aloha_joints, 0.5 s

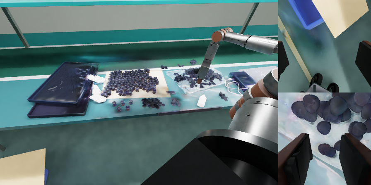R joints 8 -7 -12 -82 91 86 -27, 462 -767 51, 0 0 -100, 40 -92 0, 27. L joints -113 -107 73 -119 24 121 -25, 563 459 -35, 24 2 -97, 64 -76 15, 72. Torso joints 348. Base. Head -35 43. Camera 138 -45 582, 59 -43 -68, -58 -81 0
[-1.975, -1.863, 1.272, -2.085, 0.424, 2.111, -0.435, 1.00, 0.133, -0.126, -0.203, -1.430, 1.594, 1.496, -0.465, 0.38, 0.348, 0.000, 0.000, 0.000, -0.619, 0.750]

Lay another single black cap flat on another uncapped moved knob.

[-1.975, -1.863, 1.272, -2.085, 0.424, 2.111, -0.435, 1.00, 0.122, -0.122, -0.221, -1.425, 1.600, 1.468, -0.467, 0.38, 0.348, 0.000, 0.000, 0.000, -0.616, 0.750]
